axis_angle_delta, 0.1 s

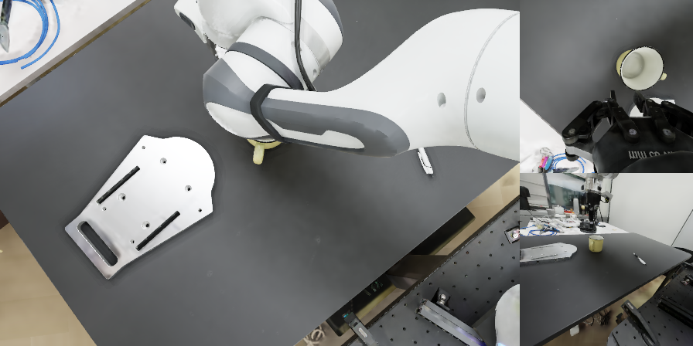R 632 136 140, -5 3 -100, -83 56 6, 38. Camera 397 291 989, 11 -10 -99, -63 -78 0

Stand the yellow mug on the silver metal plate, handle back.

position: -1.5 -2.0 -1.6; rotation: 0.27 -0.96 0.10 0.5; gripper: 3.8
